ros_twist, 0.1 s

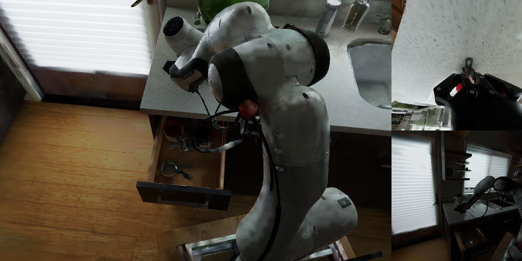R 670 40 20, 21 -37 -90, 87 49 0, 17. Camera -125 238 881, 54 -11 -84, -19 -98 1

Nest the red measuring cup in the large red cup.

twist: {linear: {x: -0.111, y: 0.067, z: 0.154}, angular: {x: 0.13, y: 0.22, z: 0.44}}
gripper: {position: 0.000}
